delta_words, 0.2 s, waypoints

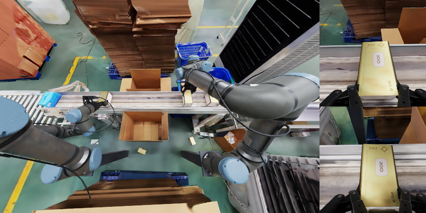R 246 720 424, 0 84 -54, -100 0 0, 63. L -515 721 370, 0 71 71, 100 0 0, 62. Camera 779, -1 92 40, 100 1 0

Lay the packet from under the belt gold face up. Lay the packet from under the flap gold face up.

R away 1 tipaway 0 open 25 L right 0 tipaway 0 open 26
